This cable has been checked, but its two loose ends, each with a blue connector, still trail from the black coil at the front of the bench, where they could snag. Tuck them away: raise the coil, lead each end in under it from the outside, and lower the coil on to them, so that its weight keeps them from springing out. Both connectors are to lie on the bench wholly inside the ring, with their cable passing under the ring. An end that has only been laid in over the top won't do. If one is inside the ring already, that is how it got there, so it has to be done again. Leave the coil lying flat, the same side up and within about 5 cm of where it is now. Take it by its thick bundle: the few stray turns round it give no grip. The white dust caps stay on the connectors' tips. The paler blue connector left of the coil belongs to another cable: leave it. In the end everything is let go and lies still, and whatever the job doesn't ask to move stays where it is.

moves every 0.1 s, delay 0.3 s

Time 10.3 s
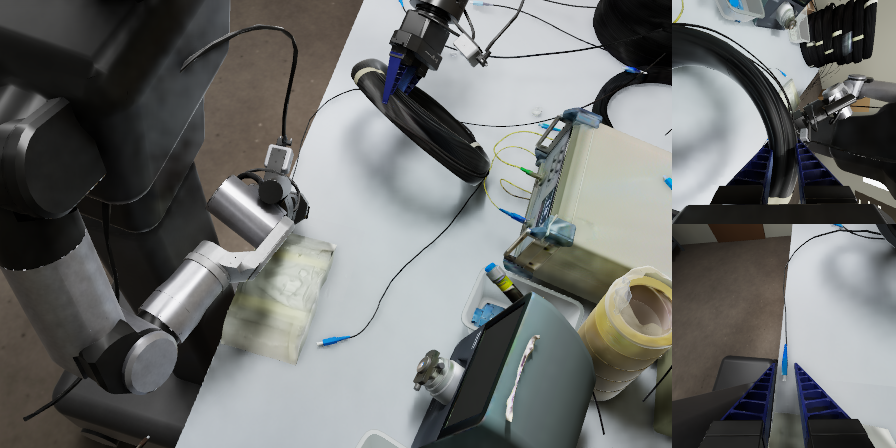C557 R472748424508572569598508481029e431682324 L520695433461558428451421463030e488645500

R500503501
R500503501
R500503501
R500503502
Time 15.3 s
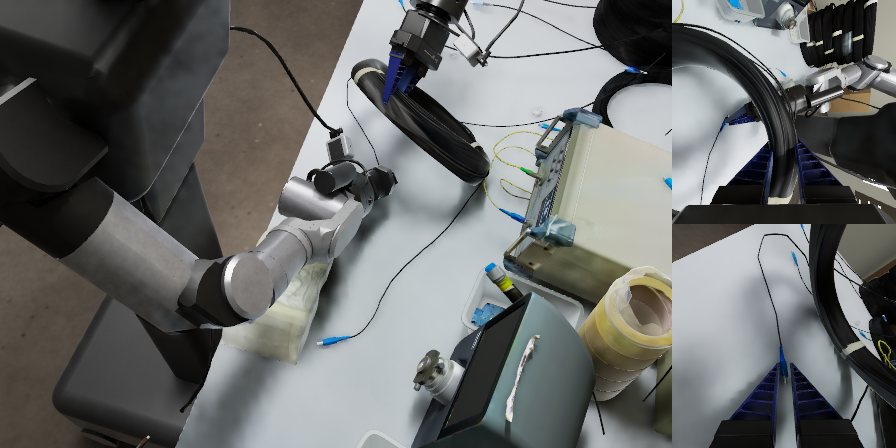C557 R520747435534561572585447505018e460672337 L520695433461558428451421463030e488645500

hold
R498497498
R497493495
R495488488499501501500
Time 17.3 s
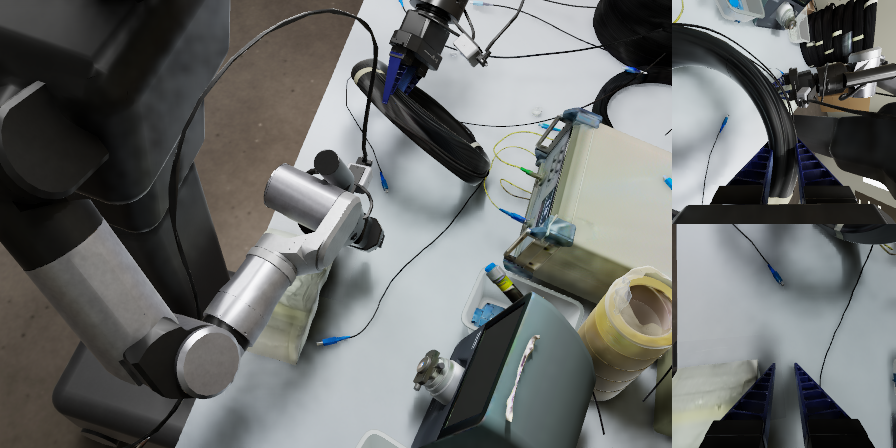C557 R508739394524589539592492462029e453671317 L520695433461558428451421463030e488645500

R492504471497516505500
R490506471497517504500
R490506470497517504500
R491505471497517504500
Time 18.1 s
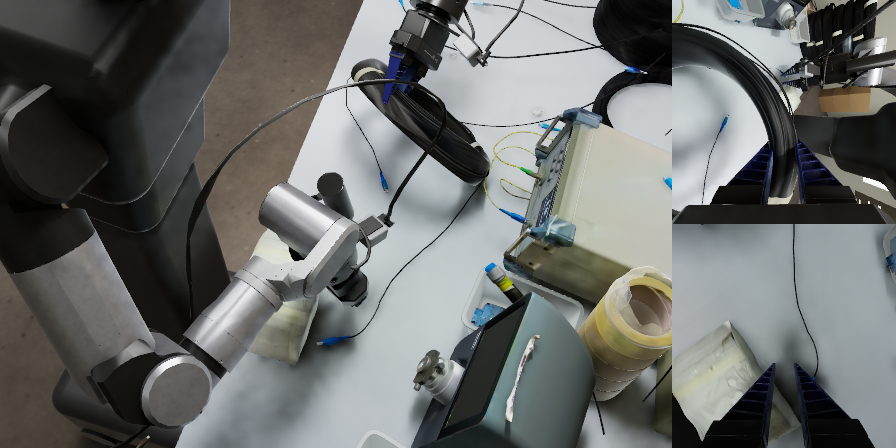C557 R501742369521596519564502423029e446672311 L520695433461558428451421463030e488645500

R496502486499508502500
R496502486499508501500
R496502487498507501500
R496502490498506502500
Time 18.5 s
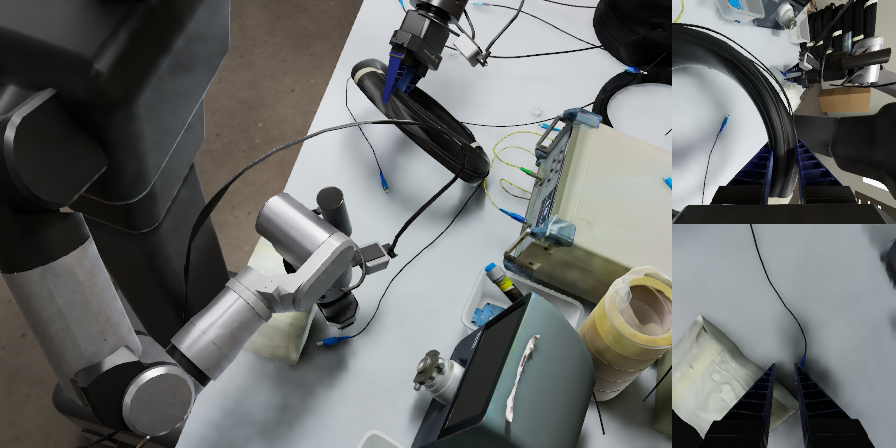C557 R498744361519597512548502412029e442673310 L520695433461558428451421463030e488645500

R498501492499505501500
R498501494500503501500
R498501494500503501500
R498501494499503501500
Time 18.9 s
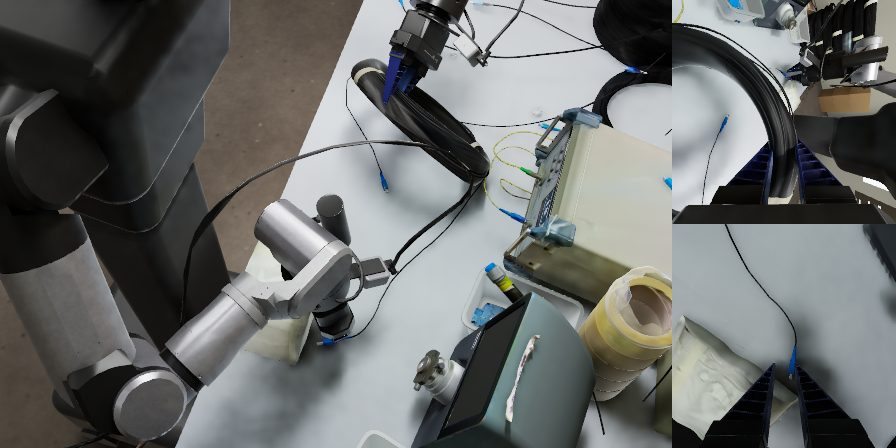C557 R497744356518598508539501408029e440673309 L520695433461558428451421463030e488645500

R497502493499503501500e502496494
R498502493499503500500e502495493
R500500495
hold
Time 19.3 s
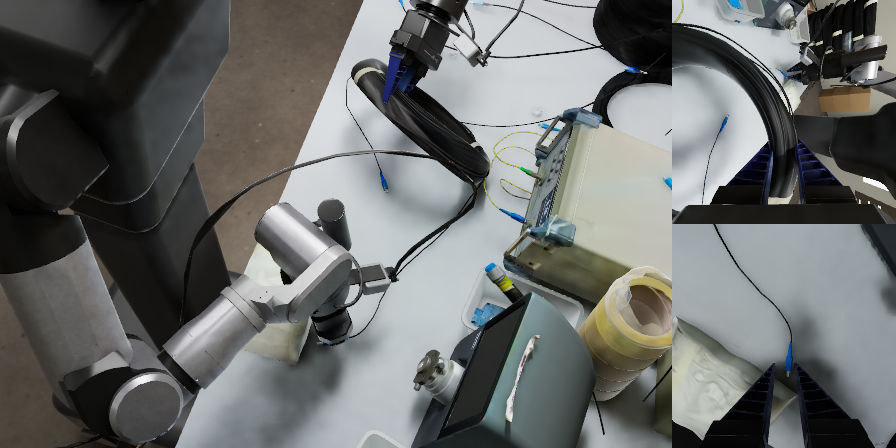C557 R496745354517598507535501406029e439673309 L520695433461558428451421463030e488645500

hold
hold
hold
hold
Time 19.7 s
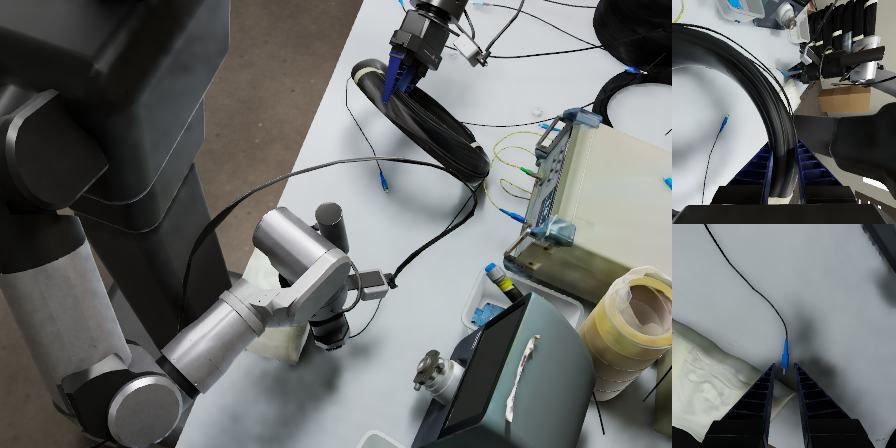C557 R495745353517598506533500406029e439672307 L520695433462558428451421463030e488645500

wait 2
R498504500500504501500
R497508500500506501500
R496512500500505501500
R497513499500504501500
R497511500
R498509500
R498505501500500501471
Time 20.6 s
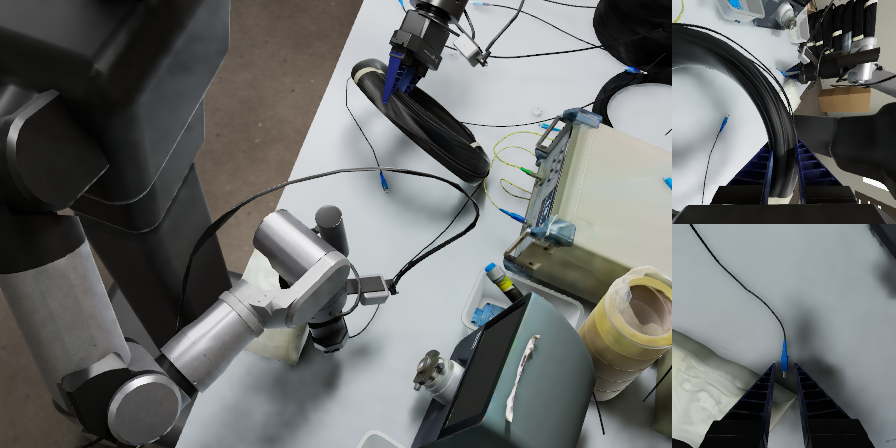C557 R495748352517598505527500404029e439673308 L520695433462558428451421463030e488645500

R498503500499500501471
R499502501500500501485
R499501500500500500491
R499501500500500500491
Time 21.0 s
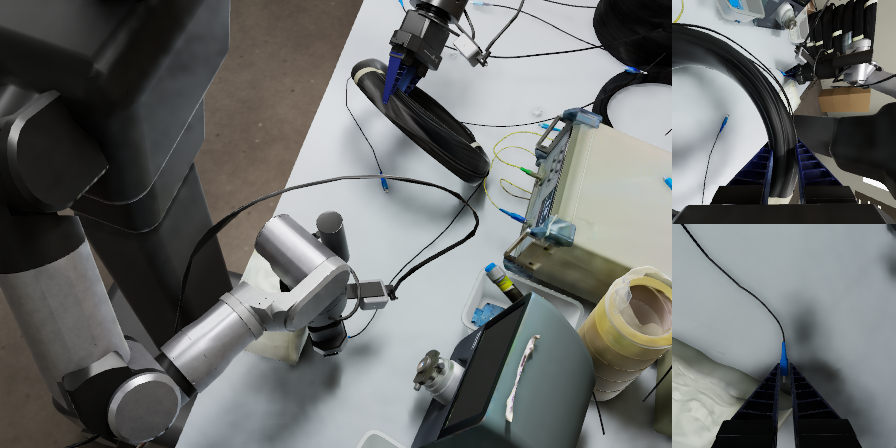C557 R495750352517598504526500403013e438674309 L520695433462558428451421463030e488645500

R498502500500500500491
R498497500
R498492500
R499487500
R501484500
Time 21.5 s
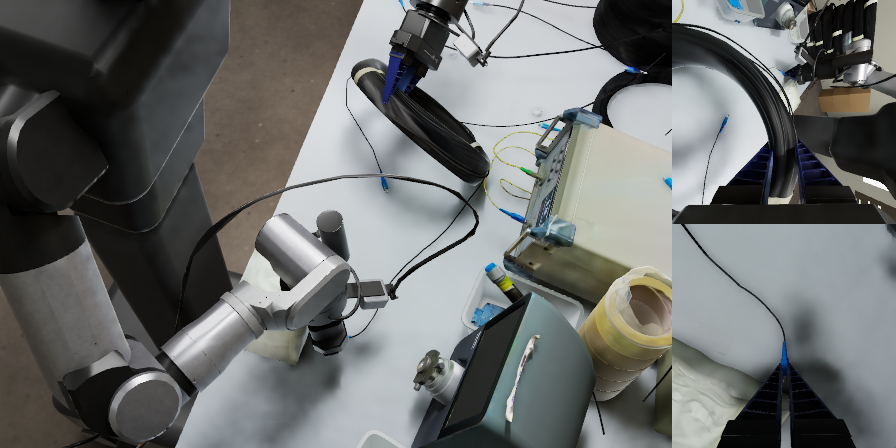C557 R495750352517598504526500403010e438674309 L520695433462558428451421463030e488645500

R502490500
R502497499
hold
hold
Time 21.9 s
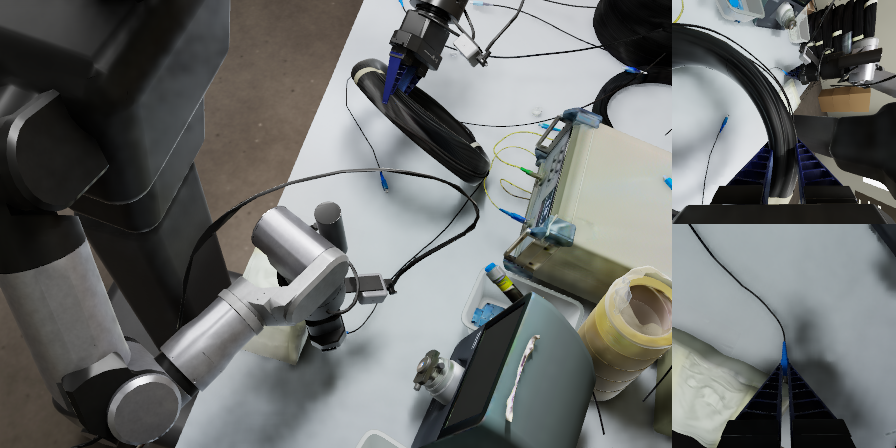C557 R494746353517599504526500403010e439673308 L520695433462558428451421463030e488645500

hold
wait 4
R502499507501503500491
R503498514502506500491
R506497525503511499491
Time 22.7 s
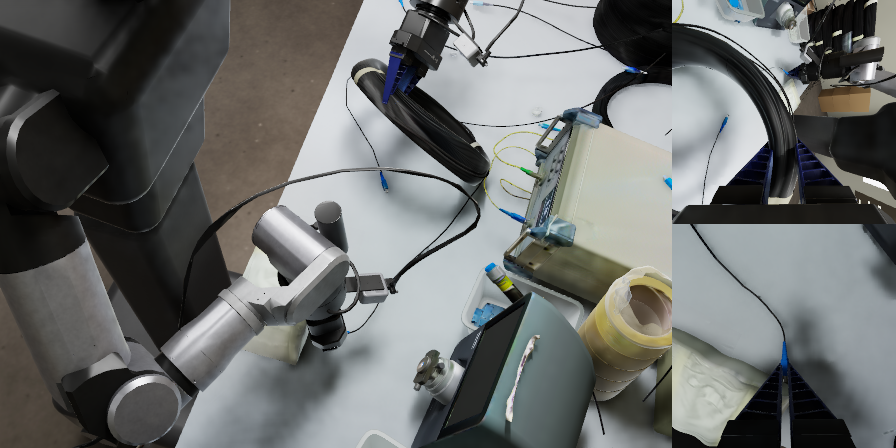C557 R494745352517598504526500403010e439673308 L520695433462558428451421463030e488645500

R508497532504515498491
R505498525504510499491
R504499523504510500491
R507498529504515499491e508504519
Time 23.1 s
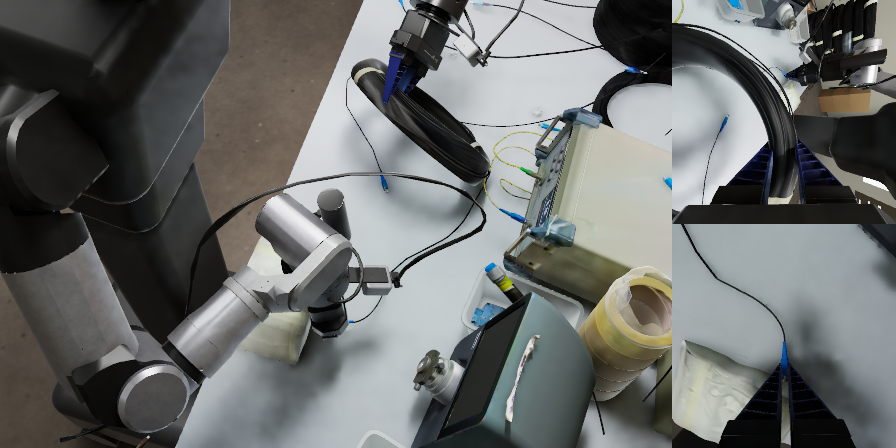C557 R497744360519598505513503401010e440675313 L520695433462558428451421463030e488645500

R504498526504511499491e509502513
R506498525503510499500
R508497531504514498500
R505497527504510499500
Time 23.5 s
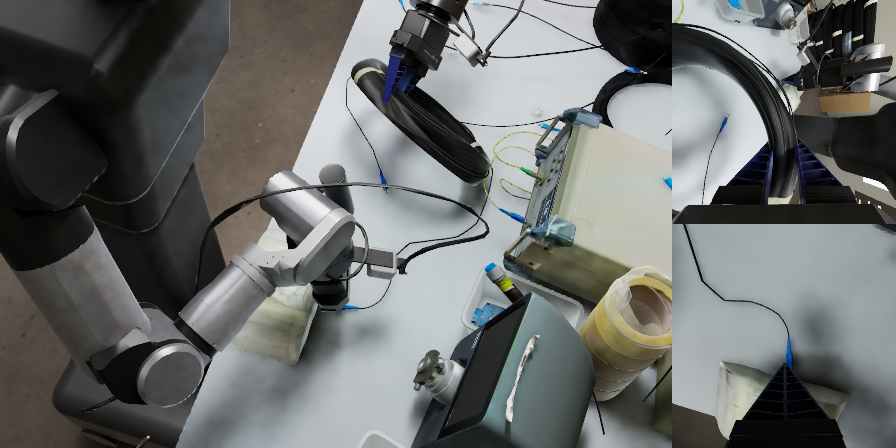C557 R499743370521597508495509401000e443678321 L520695433462558428451421463030e488645500

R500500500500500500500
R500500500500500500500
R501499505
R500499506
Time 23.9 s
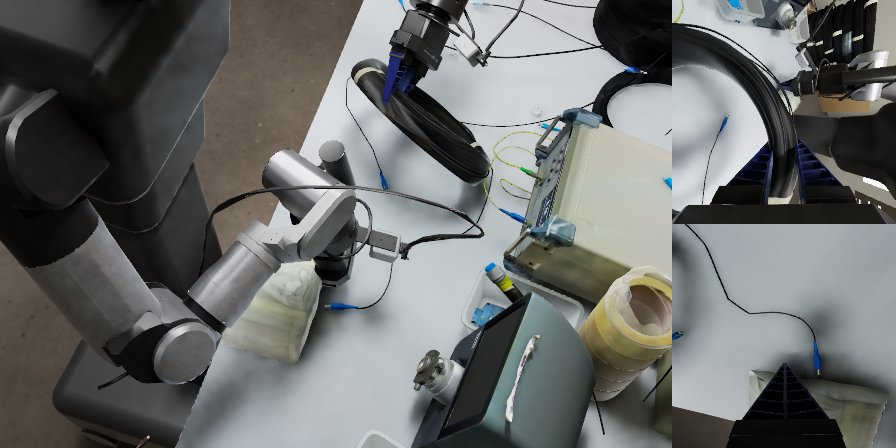C557 R502742380524597509482513403000e444679327 L520695433462558428451421463030e488645500

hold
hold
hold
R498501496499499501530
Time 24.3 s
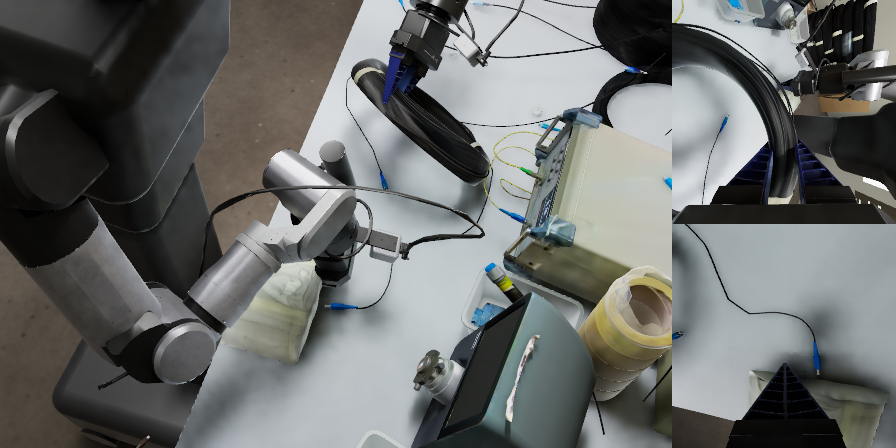C557 R502742380524597509482514403000e444679327 L520695433462558428451421463030e488645500

R496502491497497501530
R494504483494495502521
R492504480493493502500e510490483
R492505479493493502500e511489480
R494505479493493502500
R495509487496495502500
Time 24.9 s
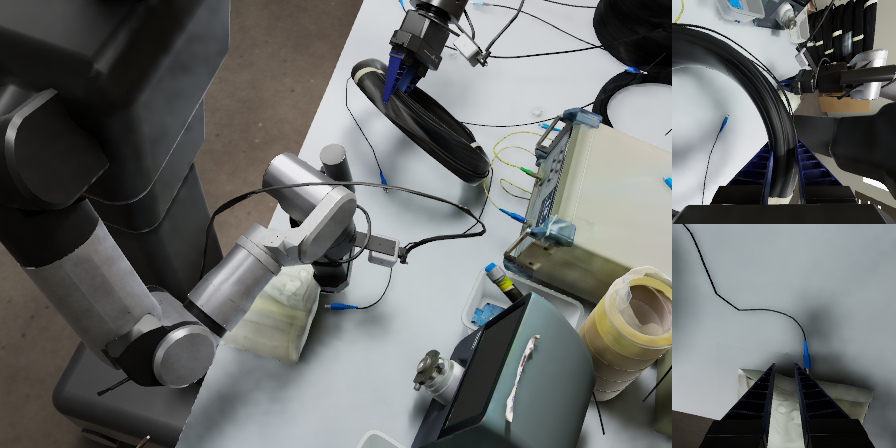C557 R500743375522597505486508401029e445678325 L520695433462558428451421463030e488645500

R497513492498497501500
R498514497
R498513498e503498497
R499509499e504497497
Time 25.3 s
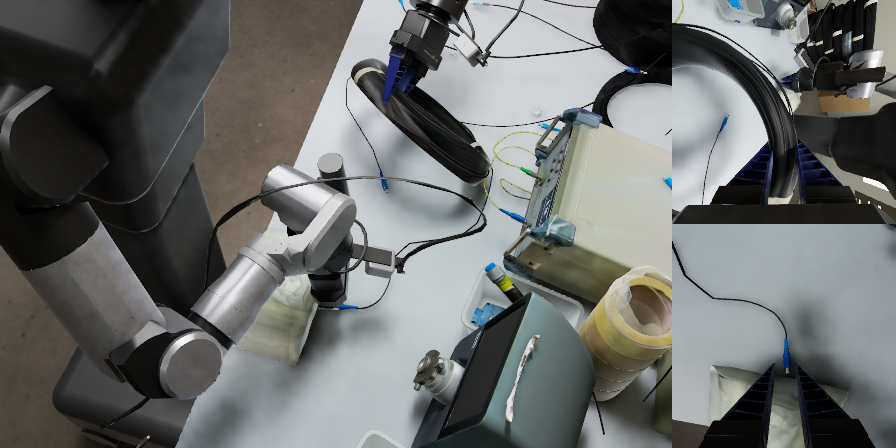C557 R498746369519598499494501400029e448676320 L520695433462558428451421463030e488645500

R500506498
R500503499500500500471
R499502499500500500470
R498502500500500501484
